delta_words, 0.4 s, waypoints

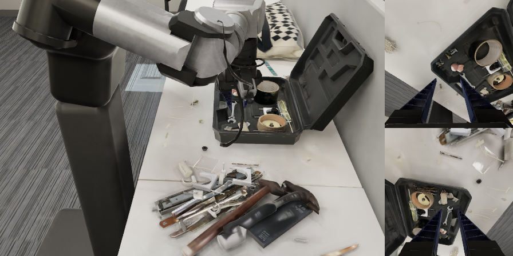R 127 559 913, 7 100 4, -99 8 -12, 39. L 135 552 1192, 0 100 0, 71 0 -71, 62. Camera 670, -1 57 82, 100 1 0

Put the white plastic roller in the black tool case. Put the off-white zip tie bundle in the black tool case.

R left 105 near 106 tipnear 2 ccw 11 tipleft 3 open 1 L left 63 up 20 away 151 ccw 24 open 1
